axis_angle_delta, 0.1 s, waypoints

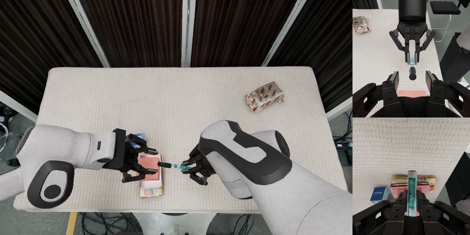R 319 -39 118, -4 63 -77, -100 -3 2, 15. L 318 68 198, 2 -77 -63, -100 -4 3, 46. Camera 178 -8 872, 39 1 -92, 3 -100 0

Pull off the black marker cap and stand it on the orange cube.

right position: -0.1 0.1 0.5; rotation: 0.62 -0.43 -0.65 0.7; gripper: 0.0
left position: 0.1 -0.3 -0.4; rotation: 0.69 -0.37 -0.63 1.1; gripper: 4.6
